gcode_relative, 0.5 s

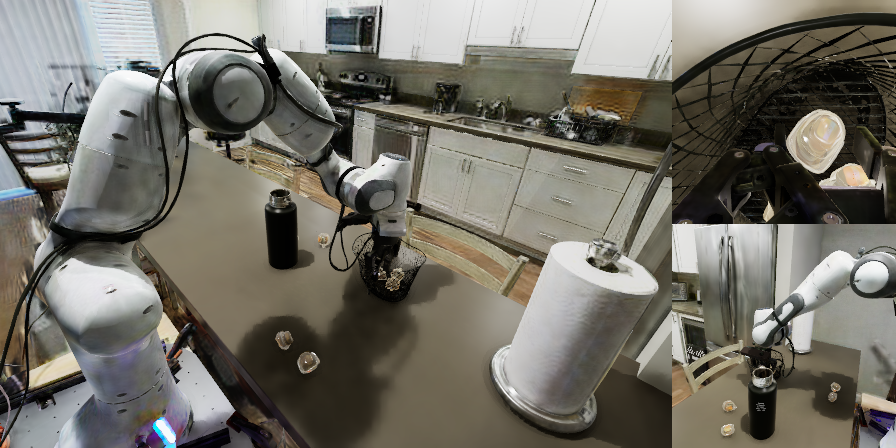R 616 -59 20, 0 0 -100, 100 4 0, 56. Camera -15 -498 594, 62 62 -48, 72 -70 4

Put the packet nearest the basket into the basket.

G91 G1 X2.1 Y1.6 Z77.6 A0.0 B0.0 C-0.2 S55.3
